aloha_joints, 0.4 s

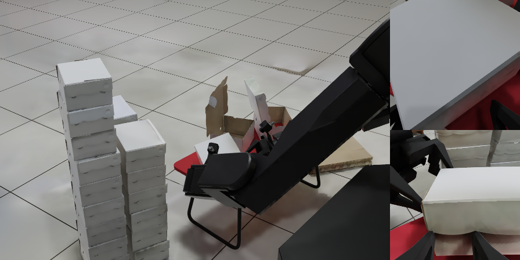R joints -24 15 58 -64 -25 12 -6, 440 41 66, 54 79 -29, 83 -56 0, 35. L joints 33 -27 -53 47 17 -42 16, 477 131 44, 37 -82 -44, -91 -41 -2, 77. Camera -272 1057 871, 58 -65 -49, -75 -66 -1
[0.581, -0.475, -0.931, 0.827, 0.302, -0.738, 0.287, 0.77, -0.414, 0.268, 1.011, -1.122, -0.433, 0.216, -0.106, 0.35]

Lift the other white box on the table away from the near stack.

[0.573, -0.475, -0.936, 0.841, 0.301, -0.745, 0.295, 0.76, -0.412, 0.269, 1.004, -1.138, -0.443, 0.212, -0.095, 0.36]
